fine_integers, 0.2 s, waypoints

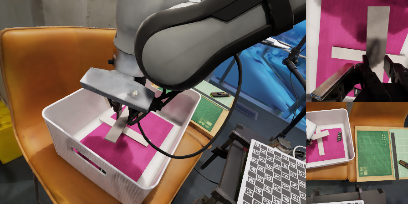R 648 168 108, 0 -8 -100, 94 33 -3, 30. Camera 455 442 440, 33 -73 -60, -77 -57 27
64799,16813,10830,17913,25279,-1010,3017

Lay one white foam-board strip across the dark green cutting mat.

65232,16874,10615,17829,25250,-975,1
